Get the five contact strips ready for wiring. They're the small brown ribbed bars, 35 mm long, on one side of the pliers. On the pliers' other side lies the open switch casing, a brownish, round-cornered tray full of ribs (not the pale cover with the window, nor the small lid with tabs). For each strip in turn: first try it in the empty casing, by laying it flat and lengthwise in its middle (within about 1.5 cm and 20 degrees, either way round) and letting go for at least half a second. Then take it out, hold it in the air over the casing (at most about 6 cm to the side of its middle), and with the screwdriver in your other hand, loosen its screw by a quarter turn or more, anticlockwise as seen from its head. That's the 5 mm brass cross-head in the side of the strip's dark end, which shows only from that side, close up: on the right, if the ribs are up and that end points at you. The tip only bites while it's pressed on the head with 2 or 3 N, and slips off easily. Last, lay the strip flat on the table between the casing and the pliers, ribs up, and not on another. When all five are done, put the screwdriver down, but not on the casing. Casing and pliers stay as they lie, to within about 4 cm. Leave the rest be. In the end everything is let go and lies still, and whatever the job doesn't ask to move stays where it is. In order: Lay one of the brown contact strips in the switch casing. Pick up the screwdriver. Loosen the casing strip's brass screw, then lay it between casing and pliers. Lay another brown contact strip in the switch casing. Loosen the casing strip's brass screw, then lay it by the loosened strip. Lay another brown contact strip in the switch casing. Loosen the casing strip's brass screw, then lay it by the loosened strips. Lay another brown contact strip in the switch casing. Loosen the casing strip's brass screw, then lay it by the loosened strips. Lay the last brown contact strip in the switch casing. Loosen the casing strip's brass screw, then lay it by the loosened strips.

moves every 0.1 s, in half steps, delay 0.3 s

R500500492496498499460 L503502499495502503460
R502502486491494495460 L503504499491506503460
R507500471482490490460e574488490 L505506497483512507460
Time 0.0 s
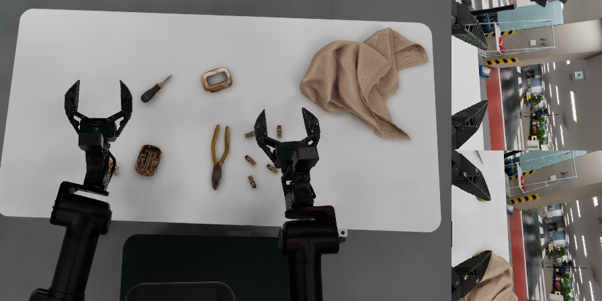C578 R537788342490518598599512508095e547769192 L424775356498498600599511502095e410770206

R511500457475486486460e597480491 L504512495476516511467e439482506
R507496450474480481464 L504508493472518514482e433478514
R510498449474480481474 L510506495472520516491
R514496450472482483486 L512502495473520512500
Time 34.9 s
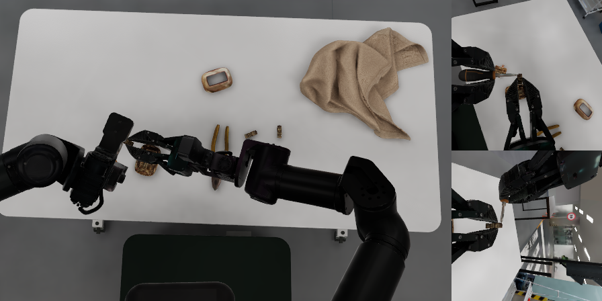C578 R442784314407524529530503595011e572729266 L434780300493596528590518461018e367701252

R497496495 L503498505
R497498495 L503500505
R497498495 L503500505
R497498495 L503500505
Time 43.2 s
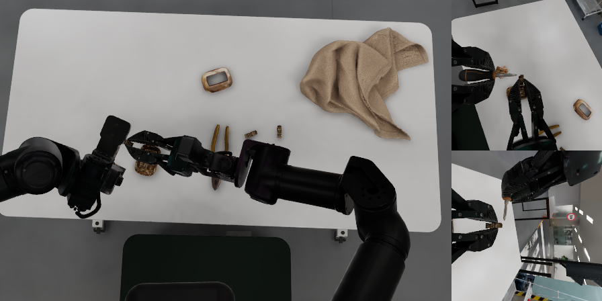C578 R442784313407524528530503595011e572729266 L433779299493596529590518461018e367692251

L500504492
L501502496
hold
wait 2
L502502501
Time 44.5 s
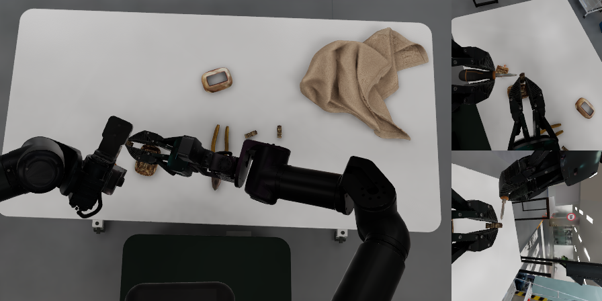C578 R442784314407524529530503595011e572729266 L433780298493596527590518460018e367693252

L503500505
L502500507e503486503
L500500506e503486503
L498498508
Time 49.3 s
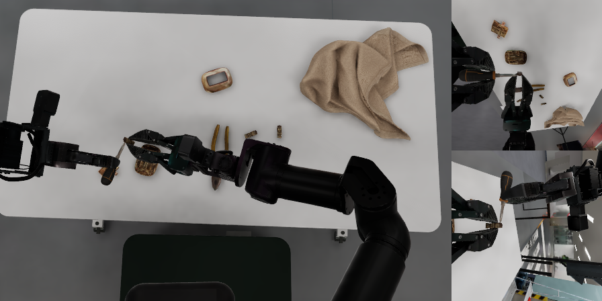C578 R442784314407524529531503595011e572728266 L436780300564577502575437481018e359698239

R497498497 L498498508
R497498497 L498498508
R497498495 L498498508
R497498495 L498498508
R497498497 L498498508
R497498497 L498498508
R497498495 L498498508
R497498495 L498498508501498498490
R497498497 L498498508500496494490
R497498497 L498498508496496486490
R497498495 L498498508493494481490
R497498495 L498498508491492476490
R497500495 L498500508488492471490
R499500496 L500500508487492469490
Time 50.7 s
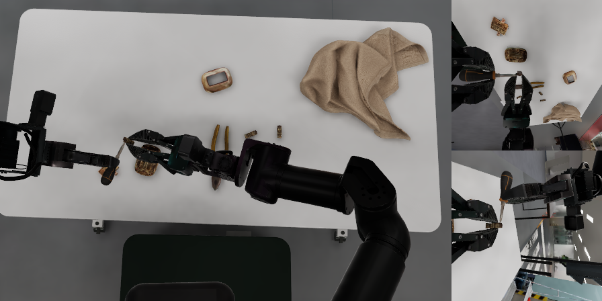C578 R442784314407524529531503595011e572728266 L436780300568573501572433483018e359699239

R499500496 L500502508487492469490
R499500496 L498502508487492467490
R497500495 L498502508487492467490
R499500496 L498502508485490468490
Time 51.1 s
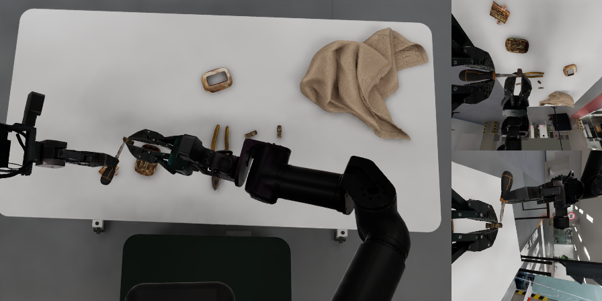C578 R442784314407524529531503595011e572728266 L436779300582557498557418492018e360701241

R499502496 L498504508485490468490
R499502496 L498504508487492469490
R499502496 L498504508487492469490
R499502496 L498504508487490469490
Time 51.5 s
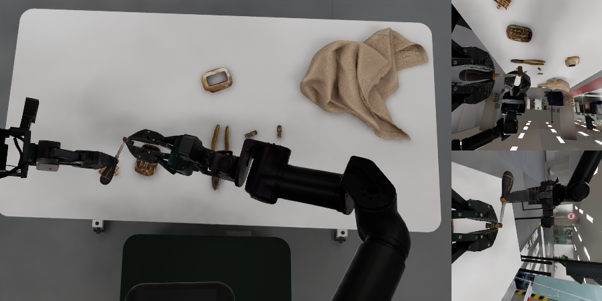C578 R442783314407524529531503595011e572728266 L436779300595532497532405505018e364707245

R497502495 L498506508487490469490
R497502495 L498506508489492474490
R497502495 L498506508490494478490
R498500493 L496504505493496483490e519534506
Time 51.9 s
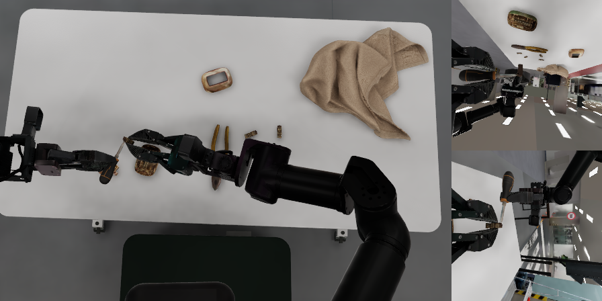C578 R442783315407524529531503595011e572728266 L436778300599511500511402515018e368713250

R496500492 L498504506495496488490e513528500
R495496494 L500500506498496493490
R495496494 L501498504
R495496494 L501496504
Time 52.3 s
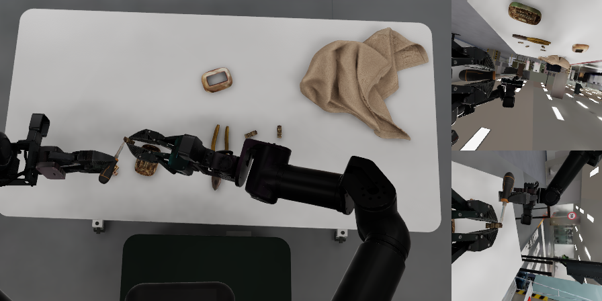C578 R442784315408524529531503595011e572728266 L436779300600493503493403522018e373721254

R495496494 L501496504
R495496494 L501496504
R495496494 L501496504
R495496494 L501496504
R495496494 L501498504
R495496494 L501498504
R495496494 L501496504
R495496494 L501496504
R495496494 L501496504
R495496494 L501496504
R495496494 L499496497
R495496494 L496494492
R497498495 L490492478
R503500499501498498490 L486490466
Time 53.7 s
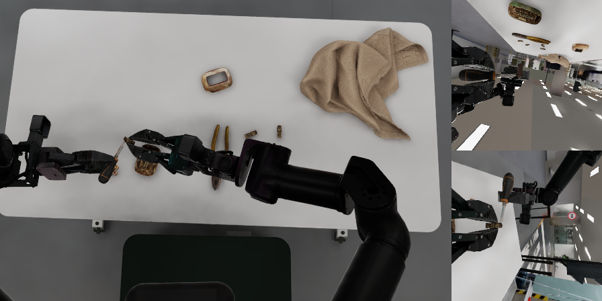C578 R442784315408524529531503595011e572729266 L436779300600492503491403523018e374722253

R517514507500496487490 L486492466501500503490
R531528516499496477490 L489492476501500504490
R541534521498496468490 L492492487501500504490
R546540521499494462490 L493492489503500503490
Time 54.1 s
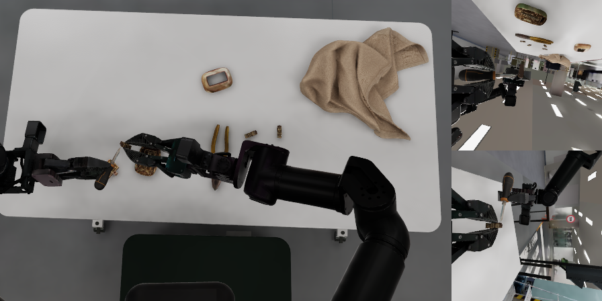C578 R441784311407525526527503596011e572728266 L434778296600493504492403522018e370720249

R547538523499492462490 L493494489503500505490
R546538521499492462490 L492496491503500505490
R542536520499492462490 L492492493503500505490
R540536519499492462490 L492494491503500505490
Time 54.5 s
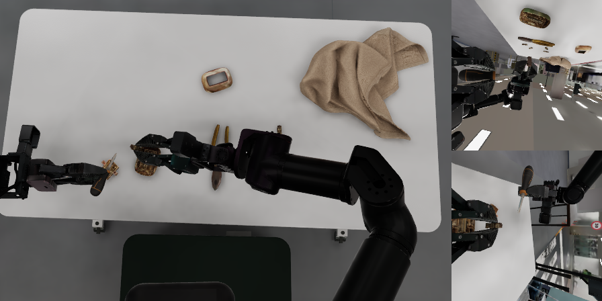C578 R447791311413546518521500598011e573719270 L432778293600496503496402520018e366718245

R541536521500492460490 L492494491503500505490
R541536521500492460490 L493496489503500505490
R539534523499492462490e456478520 L492494491503500505490
R539536523499492462490e451484516 L492494491503500505490
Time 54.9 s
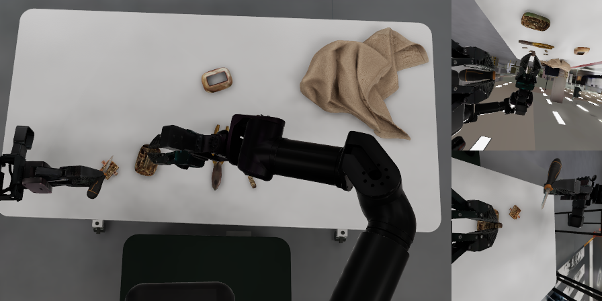C578 R453798311425565511513498599011e569711274 L430778291600500503500402518018e364716243

R535534522499492464490 L493494489503502505490
R535534522499492462490 L493494489503502505490
R539536523501492463490 L492494491503500505490
R531534520501494469490 L494494492501500504490
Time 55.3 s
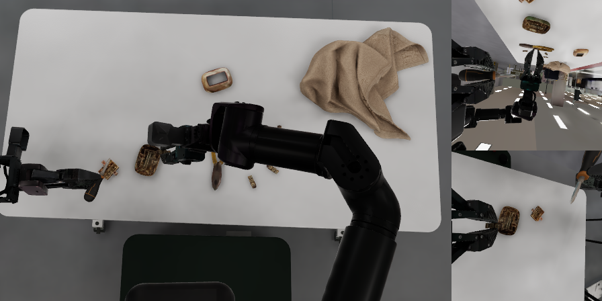C578 R461807312448585502502498600011e558705278 L428777289600505503505401515018e362713239

R525524520502498480490e466512502 L496496492
R517520518502500488490e486522498 L498496493499500502490
R510520514500504494490 L496496492
R508520513 L497494495501500503490
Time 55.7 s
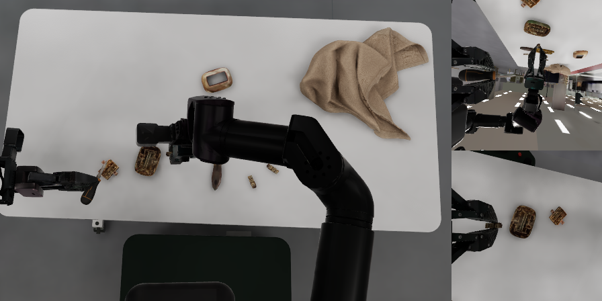C578 R466814313468595498494500600011e545703281 L427777288600509502509401513018e360712237

R512518514501502496490 L499496496
R515516513 L499494497
R512510514e503520497 L499496497
R510510514e506524495 L499496496
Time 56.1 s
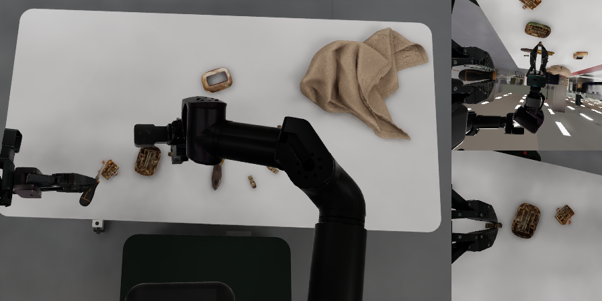C578 R467817313472596498493501600011e542706281 L426777287599511502511401512018e359711236

R508512513 L497496495499500502490
R510514514 L497496495
R512508514
R511504512
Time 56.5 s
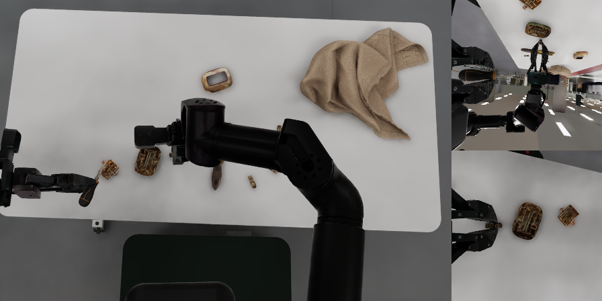C578 R467820313473596497492501600011e542709280 L426777287599512502512401512018e359710235

R513504512
R513504512
R513504512
R511504512
R511504512
R512504510
R512504510
R512504510
R512504510
R512504510
R512504508
R510504507
R510504507
R510504507
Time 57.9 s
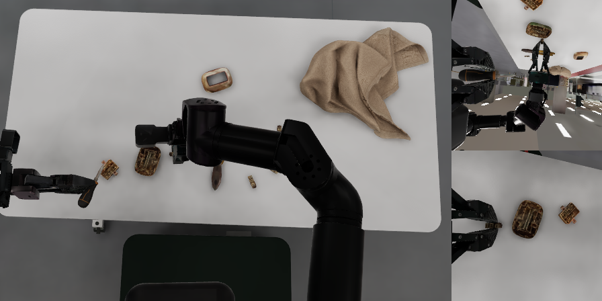C578 R467821314473596497492501600011e542710280 L425776286599512502512401512018e358710234

R510504507
R510504507
R510504507
R510504507
R510504507
R510504507501502496514 L500502500503500503490
R510504507501502496510 L499502502504502508490
R511502506501502498508 L499500504507502513490
R506500506 L499500504509504519490
R507488504 L497498501508504521490
R506478502e517502499 L499494504510504520490
R525466500502508501500e543500497 L499496504510504520490
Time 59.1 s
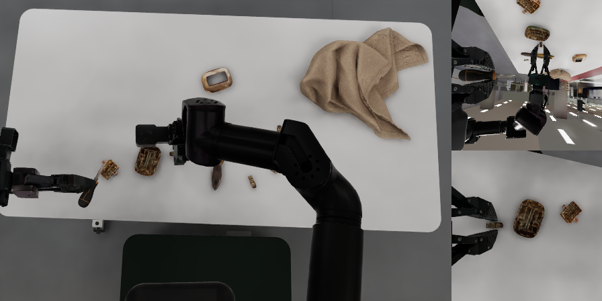C578 R468821314474596498493500600020e542710280 L425777286598520501520402509018e358708233

R541460490499516502500 L499498504510504522490
R561472488499520502500 L501498503509504519490
R565484493501520503500 L501496503508504515490
R571494489499522502500 L499498502507504513490
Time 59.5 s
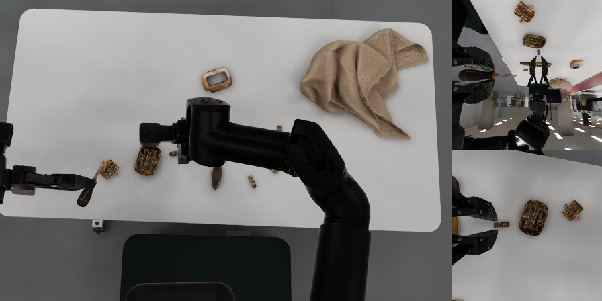C578 R471818315475597499496499600020e546710280 L425778287594533500533406503018e356705230

R543496490497514501500 L499498502504502508490
R543494490497514501500 L499498502503502509490
R554494488499518502500e558514474 L497502501506502514490
R573496489500522500500e572518466 L499498504508504515490
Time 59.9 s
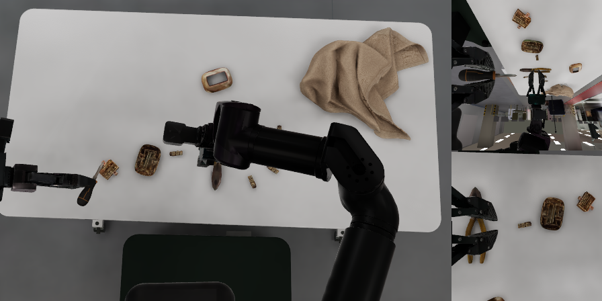C578 R486816313475597504512499599020e562710277 L424777287589545500545411497018e355703227

R545496489499514502500 L499498502506502508490
R543494490499514502500 L501498503504502508490
R555496490501518503500 L497502501504502514490
R573496489499522502500 L501498503506504514490
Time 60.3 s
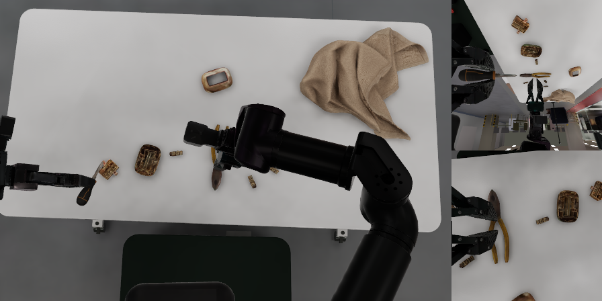C578 R498815310476597506524500597020e572712272 L424778288585552500552415493018e355702226

R549496490499516502500 L501498503505502510490
R546496494500514500500 L499500502505502510490
R555496490499518502500 L497502501507502513490
R568496490500522500500 L499498502507502513490
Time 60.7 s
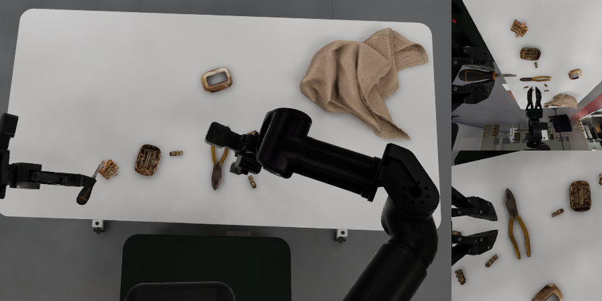C578 R510815308476597509536500593020e582713266 L424778288580559500559420490018e354701225

R549496492500516500500 L499498502503502509490
R535494494499510502500 L499500502504502508490
R535494496501510503500 L499502502504502508490
R535496496502512501500e526506470 L501500503504502508490
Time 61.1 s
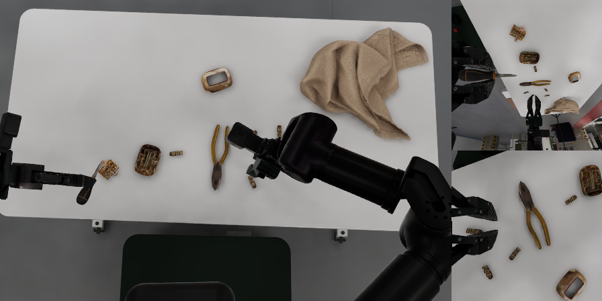C578 R521815306478597512548500588020e590712260 L423778288575566501565425486018e354701224

R525496495500510500500e520508477 L499500502503500505490
R516496495499506502500 L500500500503500505490
R515496498501504503500 L497500501
R513496500501504503500
